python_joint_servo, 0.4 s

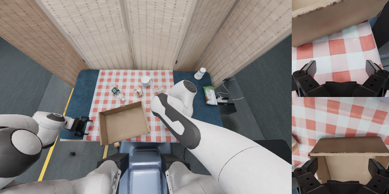R joints 16 -11 -1 -148 32 137 25, 410 -79 210, -2 37 -93, -98 -19 -5, 85. L joints 15 14 27 -145 -34 125 122, 294 429 59, -6 -54 -84, -99 12 0, 85. Camera 207 -21 873, 40 1 -91, 1 -100 -1
right.servo_j([0.283, -0.199, -0.017, -2.590, 0.553, 2.390, 0.438])
right.gripper.move(0.085)
left.servo_j([0.259, 0.245, 0.467, -2.524, -0.597, 2.185, 2.135])
left.gripper.move(0.085)

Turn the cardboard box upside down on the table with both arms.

right.servo_j([0.327, 0.013, -0.023, -2.513, 0.826, 2.453, 0.143])
left.servo_j([0.260, 0.118, 0.482, -2.684, -0.726, 2.269, 2.020])
